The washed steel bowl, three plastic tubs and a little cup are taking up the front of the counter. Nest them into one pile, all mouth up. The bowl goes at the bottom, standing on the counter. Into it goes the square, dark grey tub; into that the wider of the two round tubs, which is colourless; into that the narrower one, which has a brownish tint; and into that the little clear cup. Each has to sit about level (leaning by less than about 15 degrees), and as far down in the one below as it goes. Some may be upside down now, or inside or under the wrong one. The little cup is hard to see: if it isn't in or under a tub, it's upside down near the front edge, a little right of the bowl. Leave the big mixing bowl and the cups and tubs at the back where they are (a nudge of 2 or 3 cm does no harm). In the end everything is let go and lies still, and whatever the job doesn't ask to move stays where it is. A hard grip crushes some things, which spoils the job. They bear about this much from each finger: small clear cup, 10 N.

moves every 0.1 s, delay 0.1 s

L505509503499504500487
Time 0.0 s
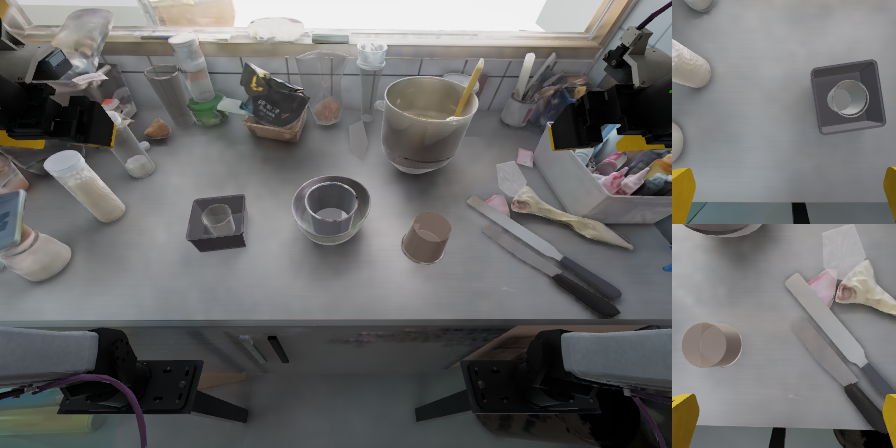C552 R597565339498588547600501502093 L405567338498589546600500504093

L510518506498508501487
L517529510497513501492
L522532514498517502500
L522531516500518502500
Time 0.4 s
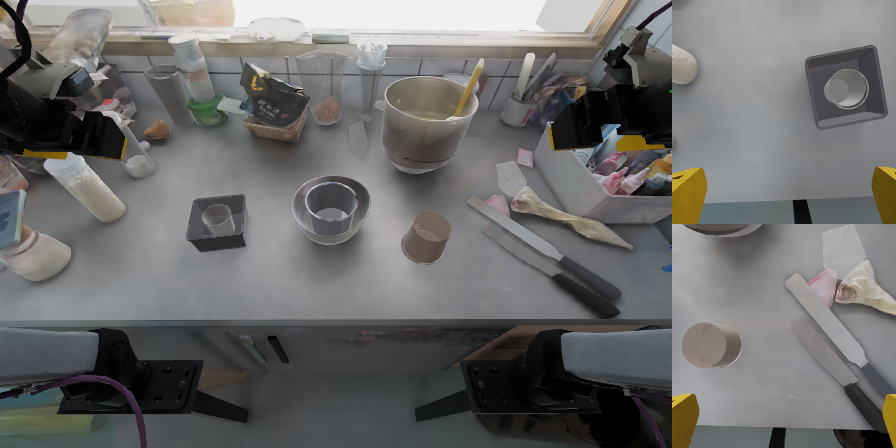C552 R597565339498588547600501502093 L408574339501591541600500497081

L523531518501519502500
L523532519501519501500
L525533520501520501500
L526534520500520500500
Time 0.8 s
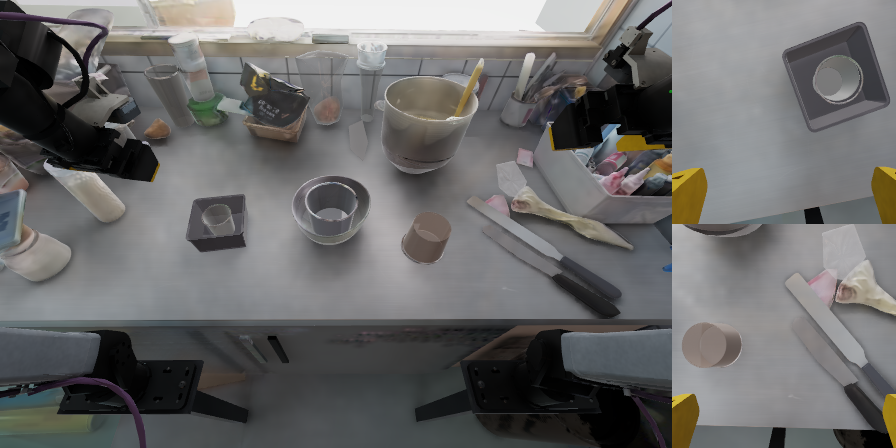C552 R597565339498588547600501502093 L414586342505593537598502481081

L526535520500521500500
L526534519500521500500
L526535519500521500500
L526534518499520499500
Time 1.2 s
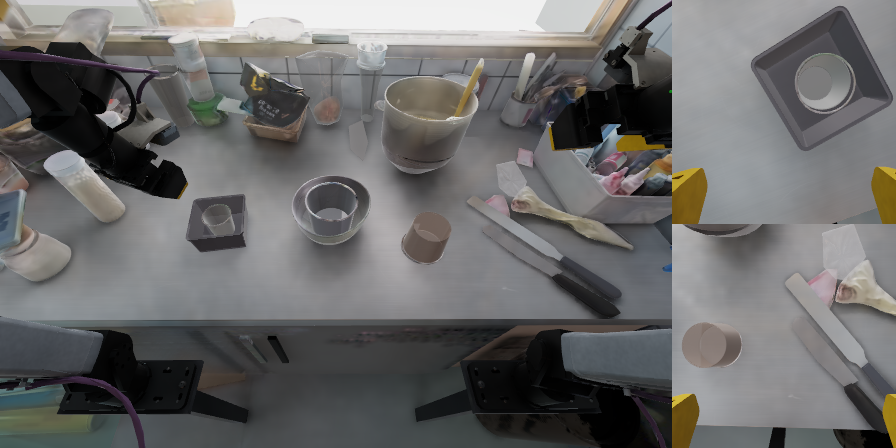C552 R597565339498588547600501502093 L421598346510594532593503463081

L525532516499519499500
L521525512500516499500
L518520509500514499500
L516516507500512498500
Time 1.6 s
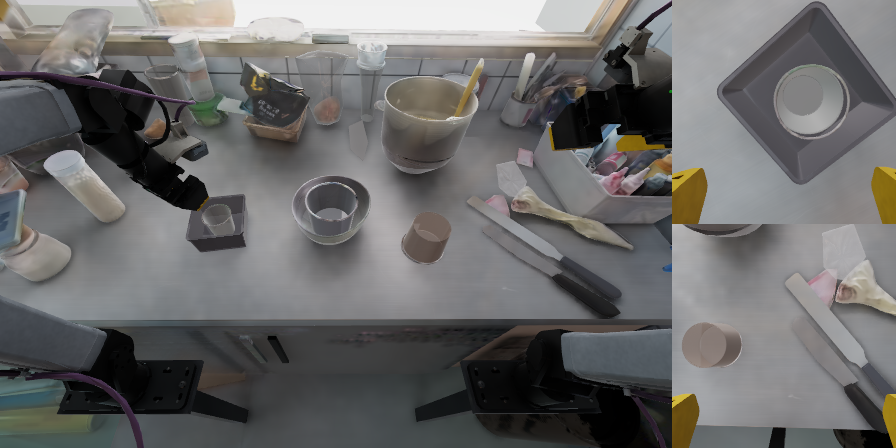C552 R597565339498588547600501502093 L426608350513595527586502450081

L515516507500511498500
L514516504499510498500
L513514502499509498500
L512512502499508498500
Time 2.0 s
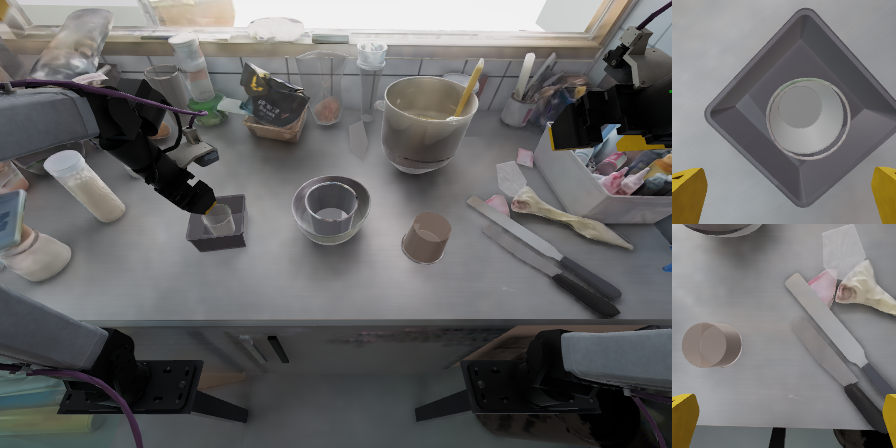C552 R597565339498588547600501502093 L429612352515595526582503443081

L512511501498508498500
L512512501498507498500
L512512500498507498500
L510509499498506498500
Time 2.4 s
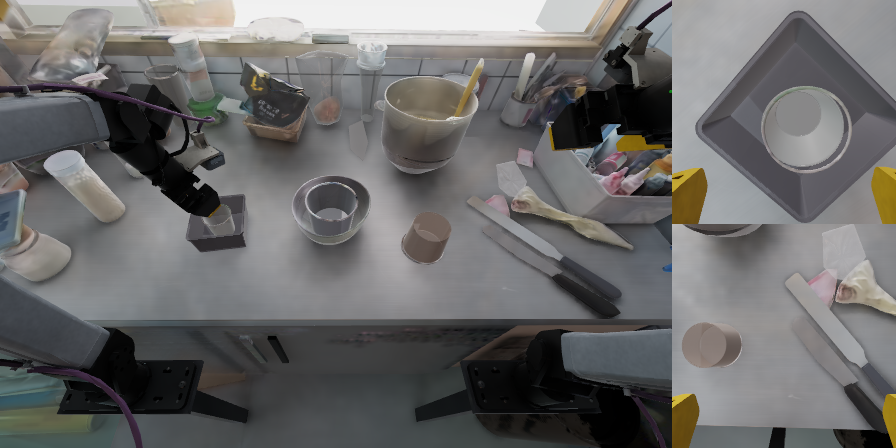C552 R597565339498588547600501502093 L430615353515596525580503440081

L509507498498505497500
L508505498498505497500
L507504497498504497500
L507504497498504498500
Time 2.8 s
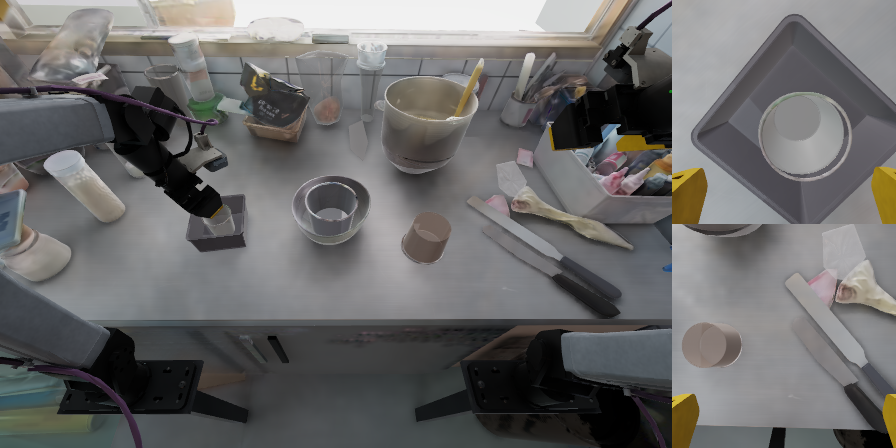C552 R597565339498588547600501502093 L431616354516596525579503438081

L507504497498503498500
L506503497499503498500
L504502497
L502501498
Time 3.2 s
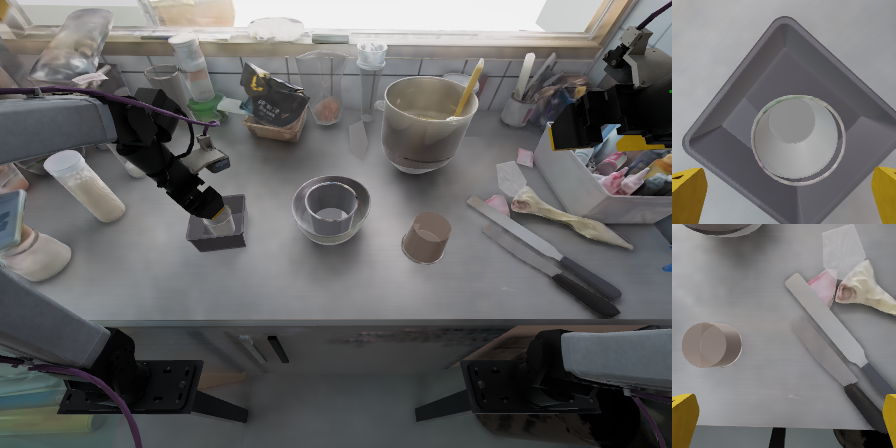C552 R597565339498588547600501502093 L432617353518596523577501436081

hold
hold
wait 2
L504505502
L508511503
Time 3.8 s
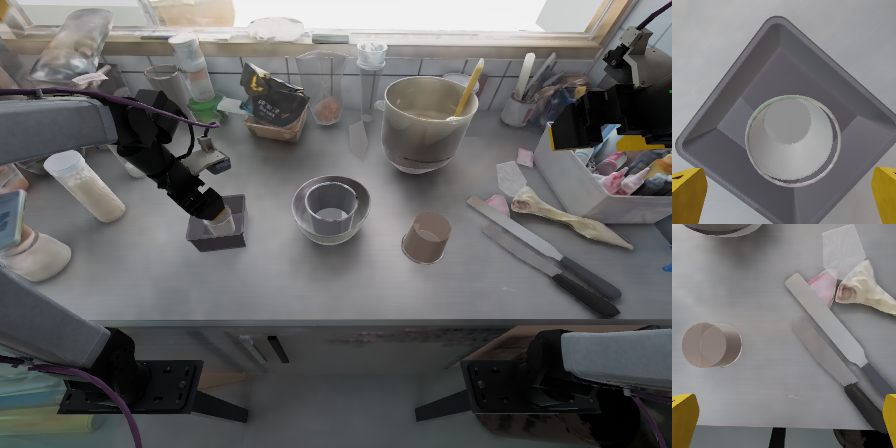C552 R597565339498588547600501502093 L433617353519595523576500435081

L508518503
L504521503
L500518504500497500500
L498514505500496500500
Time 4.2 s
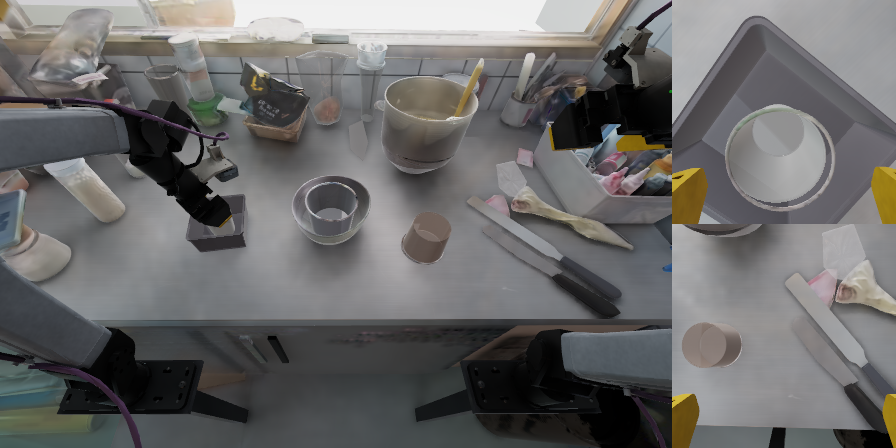C552 R597565339498588547600501502093 L435622353520596522574500433081

L498511505501496500500
L498509504501496500500
L498509503500497500500
L498509503500497500500
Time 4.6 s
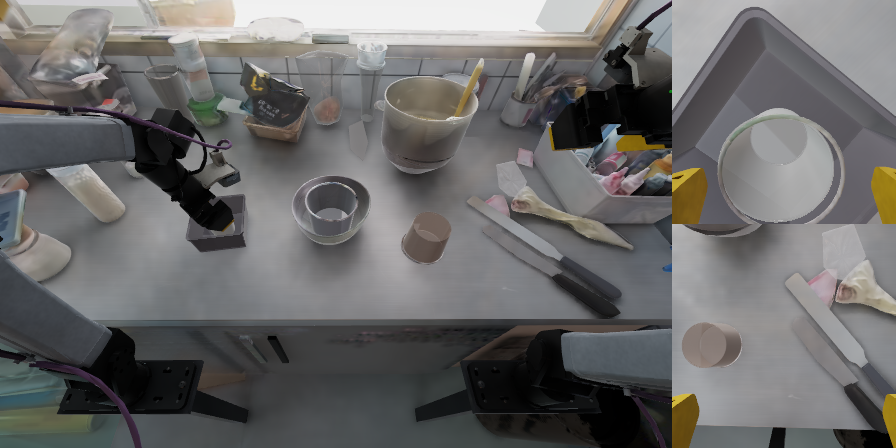C552 R597565339498588547600501502093 L435625353520595522574500433081

L498511503500497500500
L498511502500497500500
L498508502500497500500
L498504503500497500500
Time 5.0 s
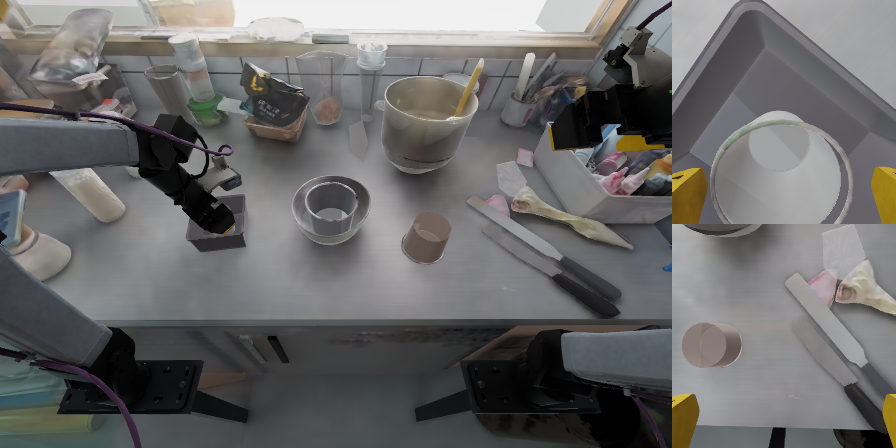C552 R597565339498588547600501502093 L435628353520595523574500433081

L498502502500497500500
L498501502499497500500
L498502501499497500500
L498502501499497500500
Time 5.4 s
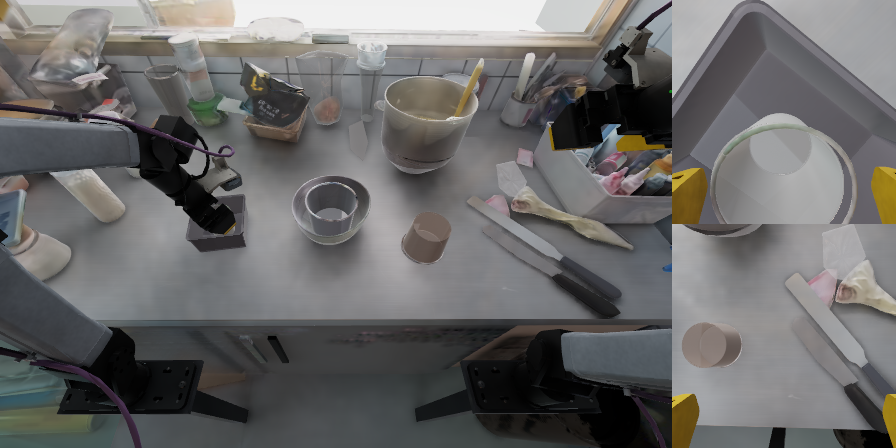C552 R597565339498588547600501502093 L435629354520595523575501433081

L498501501499497500500
L498500501
L498499501
L498499501
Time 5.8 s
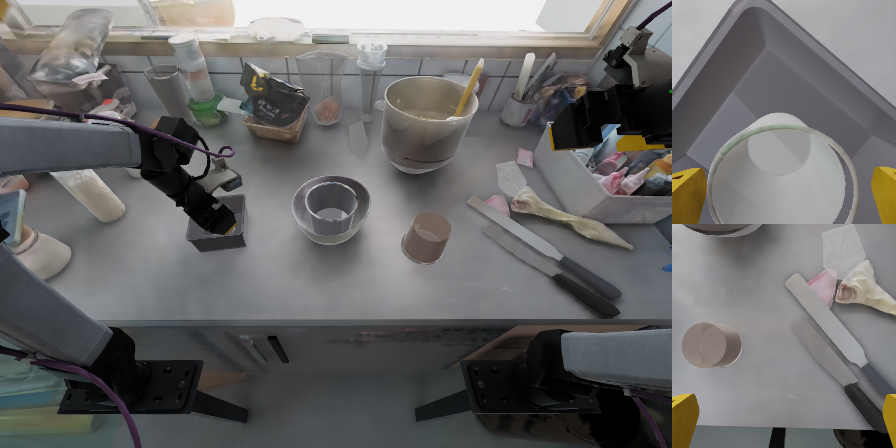C552 R597565339498588547600501502093 L435629353520595522576500435081

hold
hold
hold
L500499501500500501479
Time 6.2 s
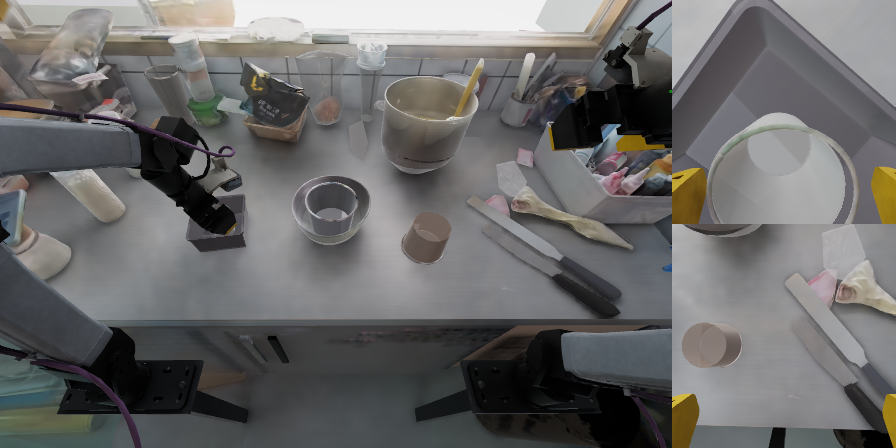C552 R597565339498588547600501502093 L435629353520595522576500435081

L500499501500500501479
L499499501500500501488
L498499501
L499499501
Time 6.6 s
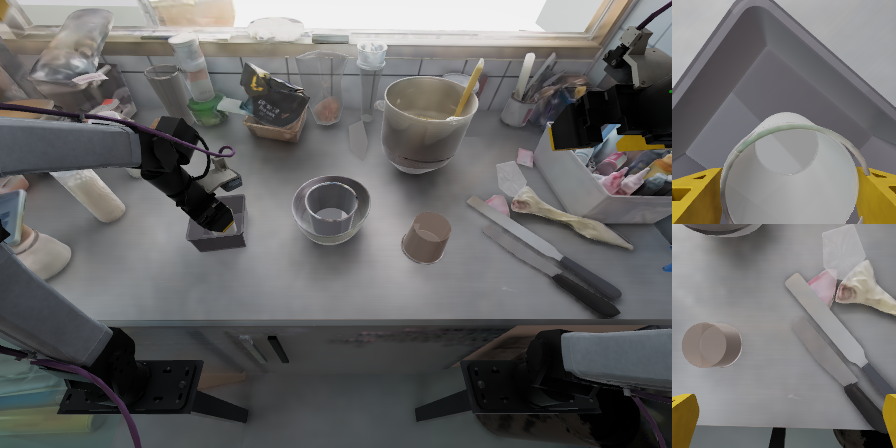C552 R597565339498588547600501502093 L435629353520595522576500435061

hold
hold
hold
hold
hold
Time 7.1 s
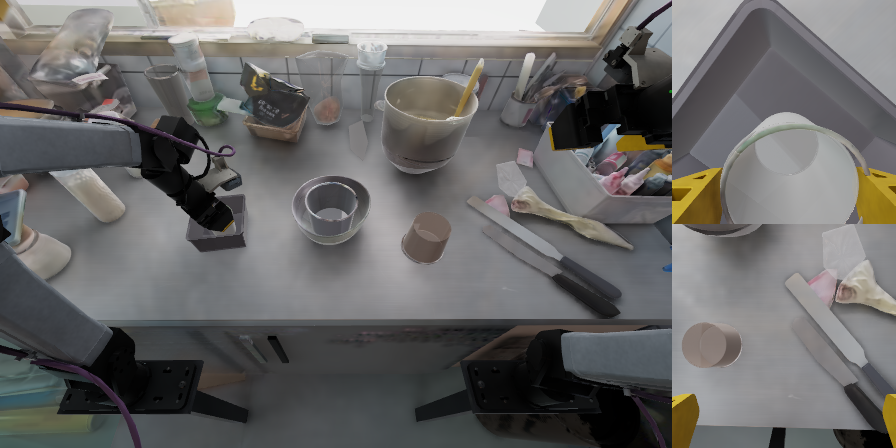C552 R597565339498588547600501502093 L435629354519596523576500435061

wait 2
L500487500
L500474500
L500458499
L500449495
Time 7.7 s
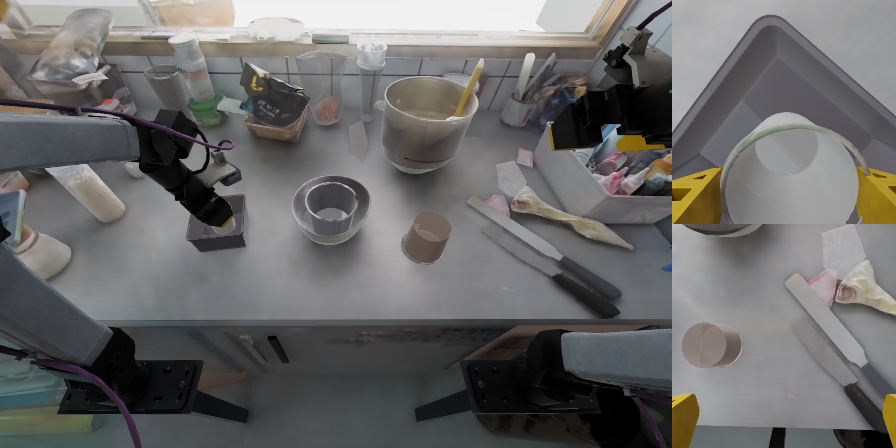C552 R597565339498588547600501502093 L435625356519595524576501435061

L513446480500500501500
L526446466
L536460457499500502500
L536472457
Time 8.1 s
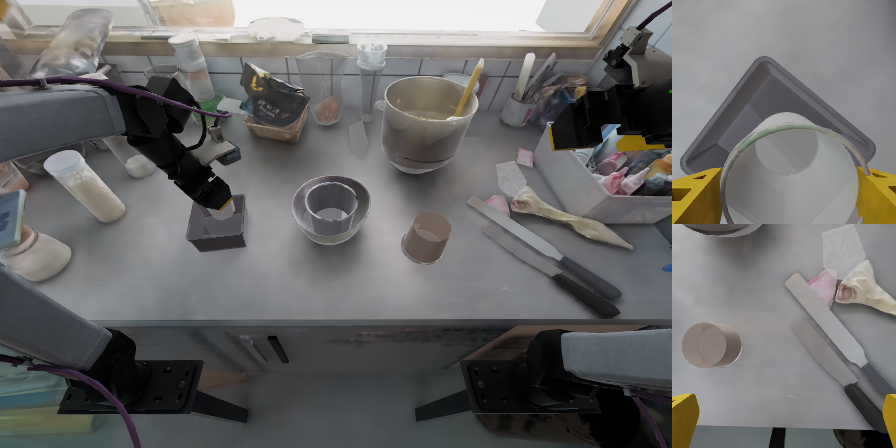C552 R597565339498588547600501502093 L441610354519595526575503434061

L530482462499497502500
L518488472499496502500
L518496473500495502500
L520503472501495502500
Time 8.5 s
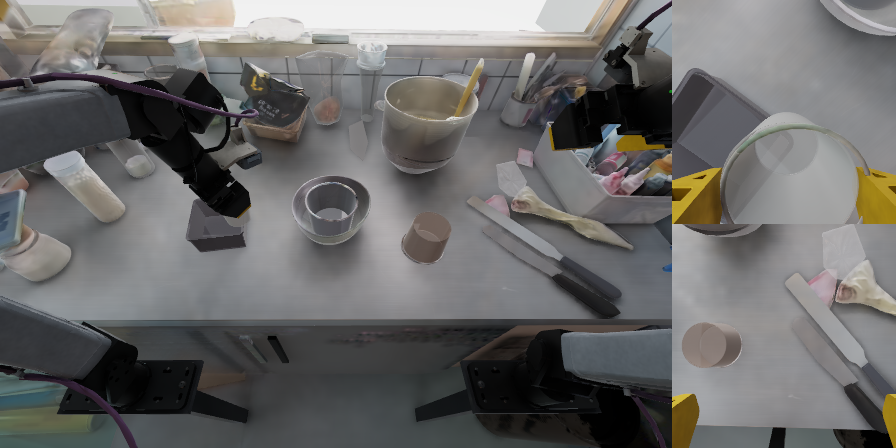C552 R597565339498588547600501502093 L452605344518595525574503433061

L527508467502497502500
L519508473501497501500
L515515482503496500500
L514522487505495500500
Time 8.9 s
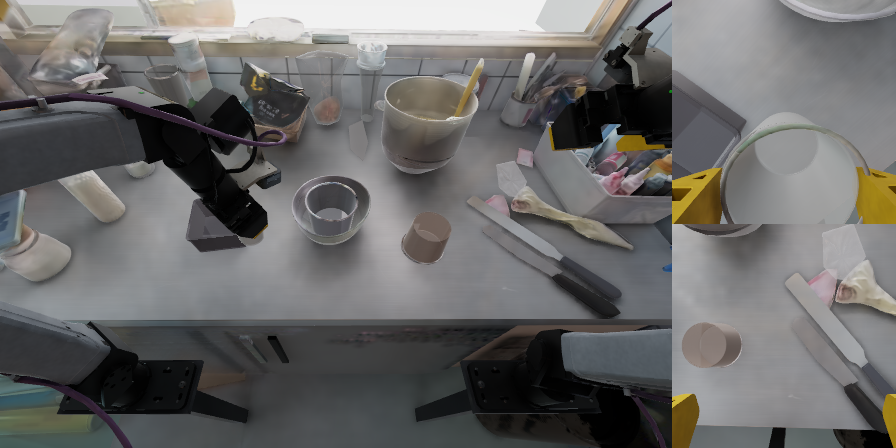C552 R597565339498588547600501502093 L461607334515596522574504432061

L517531486505496500500
L516522490506498499500
L513520498507497497500
L509521503507497497500
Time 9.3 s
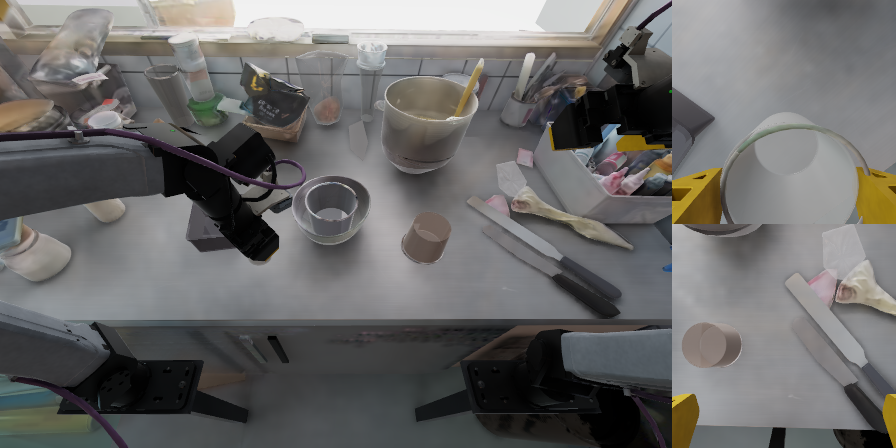C552 R597565339498588547600501502093 L464616328512597522574506433061

L508524501505498498500
L507523501504498498500
L507521502504499498500
L505519501504499499500
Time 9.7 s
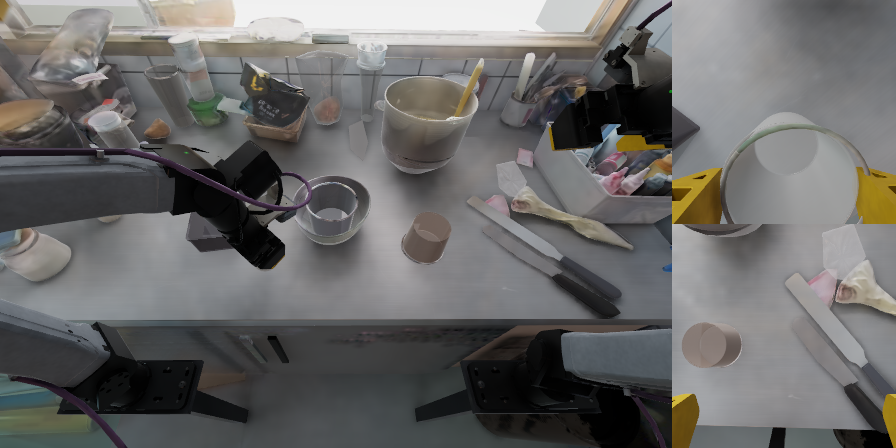C552 R597565339498588547600501502093 L466622328512596524576507435061

L504516501503500499500
L503514501503500499500
L502514501
L501515500
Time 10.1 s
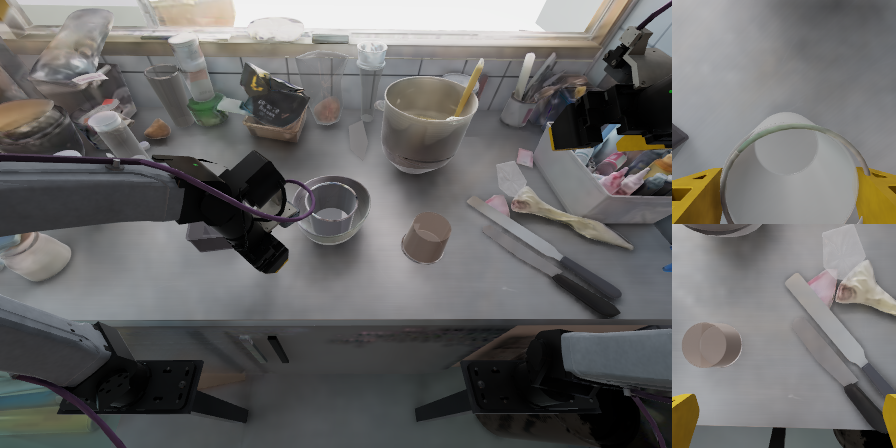C552 R597565339498588547600501502093 L467626328513596526576507436061

L501515500
L501513500
L501510500
L501507499
